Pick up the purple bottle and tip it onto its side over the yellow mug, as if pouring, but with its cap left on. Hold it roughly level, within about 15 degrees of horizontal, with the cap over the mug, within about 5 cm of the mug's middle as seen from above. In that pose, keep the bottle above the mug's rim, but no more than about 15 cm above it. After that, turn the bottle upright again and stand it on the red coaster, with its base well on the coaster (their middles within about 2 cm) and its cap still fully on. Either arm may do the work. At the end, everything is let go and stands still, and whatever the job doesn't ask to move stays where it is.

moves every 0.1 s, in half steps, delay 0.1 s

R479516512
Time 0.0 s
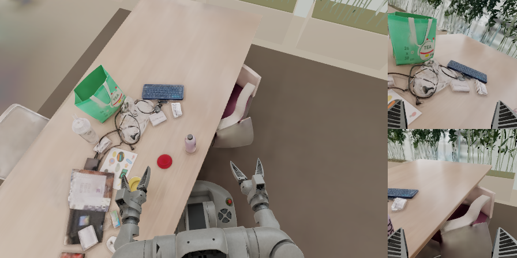C564 R551776347488538592599503512119e550732185 L425776334491540591592469522119e457733175

R459530524500496500500
R448538531500490500500
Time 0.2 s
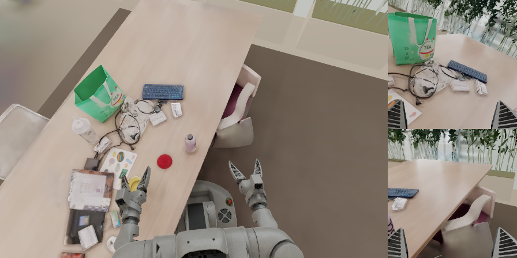C564 R548778348488538591599503512119e550734186 L425776334491540591592469522119e457733175

R446538532502486500500
R444540532502482500500
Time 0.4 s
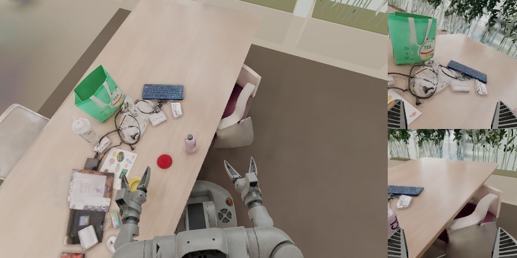C564 R543782351484539591599503516119e552739189 L425776334491540591592469522119e457733175

R463524522502488498500
R465522524502488498500
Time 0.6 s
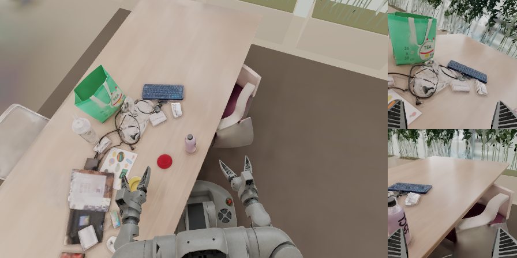C564 R538786354479538590598503521119e554743192 L425776334491540591592469522119e457733175

R451532529502484500500
R444538532502480500500
